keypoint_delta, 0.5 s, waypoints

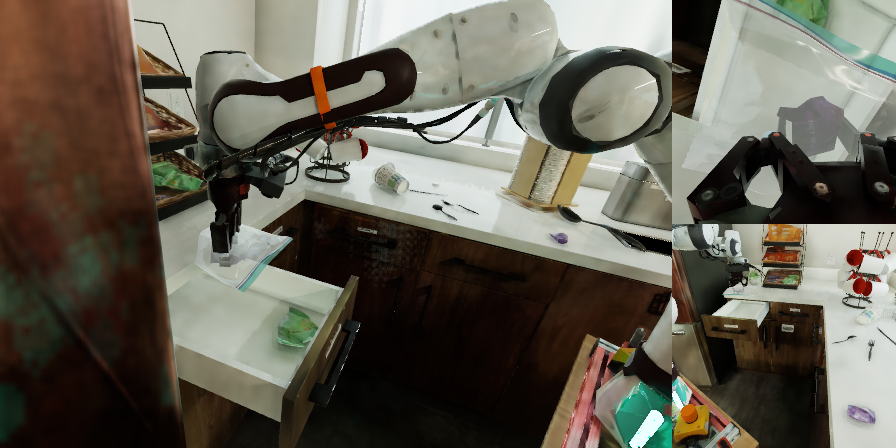R -167 337 538, 1 100 -1, 8 -1 -100, 56. Camera 389, 5 42 91, 99 -12 0

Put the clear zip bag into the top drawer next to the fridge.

R501626499502499461497500541
